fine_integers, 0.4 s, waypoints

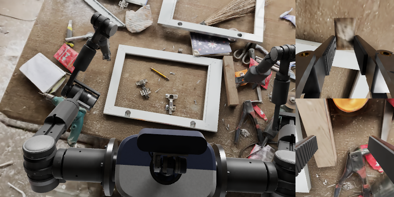R 450 -417 83, -4 0 -100, -1 -100 0, 75. L 592 299 65, 1 0 -100, 99 11 1, 27. Camera -41 46 1296, 31 2 -95, 6 -100 0
45003,-41697,8328,-31376,169,551,7472,59226,29906,6504,20923,23271,138,2737

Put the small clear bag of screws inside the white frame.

45003,-41697,8328,-31381,198,531,7472,55755,16719,4573,27131,15866,49,2450
